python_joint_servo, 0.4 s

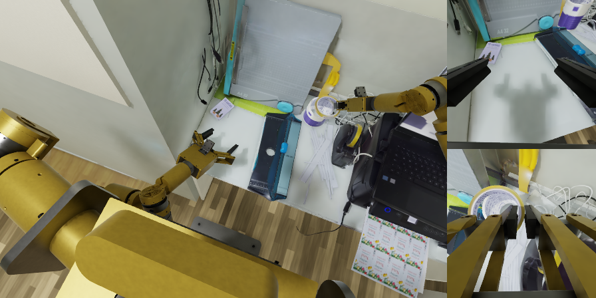R joints -24 55 40 -80 53 84 21, 627 -235 158, 44 20 -87, 42 -91 0, 10. L joints 82 98 -20 -107 47 94 -58, 378 107 115, 79 -21 -58, -26 -97 1, 91. Camera 18 -27 989, 34 13 -93, 36 -93 0
right.servo_j([-0.420, 0.956, 0.706, -1.394, 0.917, 1.470, 0.370])
right.gripper.move(0.010)
left.servo_j([1.440, 1.712, -0.341, -1.866, 0.816, 1.636, -1.014])
left.gripper.move(0.091)

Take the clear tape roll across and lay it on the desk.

right.servo_j([-0.342, 0.904, 0.711, -1.593, 0.987, 1.626, 0.498])
right.gripper.move(0.000)
